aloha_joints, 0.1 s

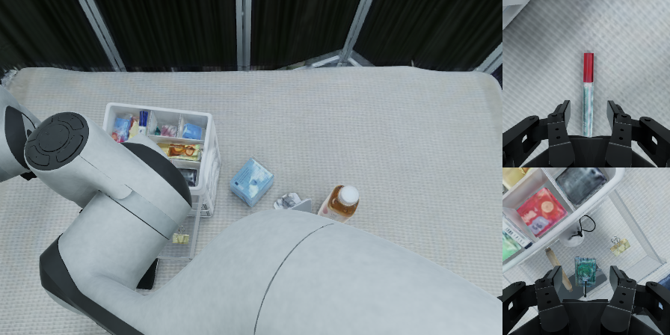R joints 12 9 43 -124 -8 130 54, 323 195 219, 1 -1 -100, -64 -77 0, 57. L joints 14 19 10 -134 -7 152 119, 468 462 63, -1 -1 -100, -71 70 0, 45. Camera 173 -5 884, 36 1 -93, 6 -100 1
[0.239, 0.338, 0.175, -2.336, -0.124, 2.652, 2.081, 0.53, 0.215, 0.149, 0.745, -2.162, -0.139, 2.261, 0.950, 0.67]

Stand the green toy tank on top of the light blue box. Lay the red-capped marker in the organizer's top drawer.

[0.254, 0.412, 0.155, -2.326, -0.163, 2.731, 2.122, 0.53, 0.229, 0.218, 0.731, -2.189, -0.205, 2.339, 1.019, 0.67]
